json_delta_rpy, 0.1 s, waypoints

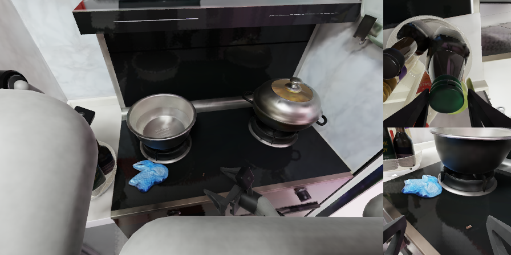R 347 -22 111, 61 78 -17, 79 -62 0, 89. L 369 385 257, -1 0 -100, -100 -1 1, 41. Base. Camera 62 60 636, 70 -1 -72, 0 -100 2

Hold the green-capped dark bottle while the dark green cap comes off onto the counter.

{"right": {"position": {"x": -0.9, "y": 0.8, "z": -0.1}, "rotation": {"roll": -0.1, "pitch": 0.0, "yaw": 0.1}}, "left": {"position": {"x": 0.6, "y": 1.6, "z": -0.7}, "rotation": {"roll": 0.0, "pitch": -0.1, "yaw": 0.0}, "grip": 0.00}, "base": {"forward": -0.1, "left": 0.0, "turn_left": 0.0}}
